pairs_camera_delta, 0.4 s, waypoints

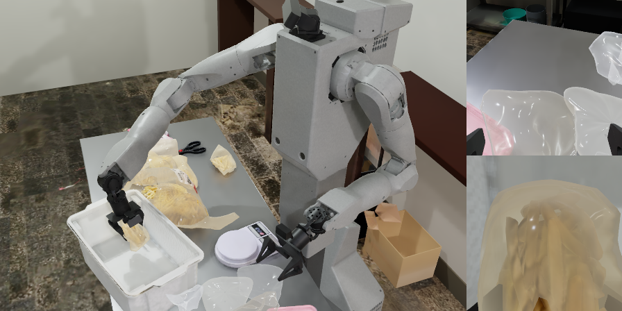R -339 260 1760, 27 85 46, -78 47 -41, 61. L 107 329 1523, -71 64 -29, -64 -43 64, 89. Base. Head -42 63. Camera 1315, 0 -83 -56

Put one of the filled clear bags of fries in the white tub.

R: position x=+2 y=+25 z=+19 rotation rx=+0.2 ry=+0.0 rz=+0.0 grip=-3 | base forward=+0 left=+0 turn_left=+0.0
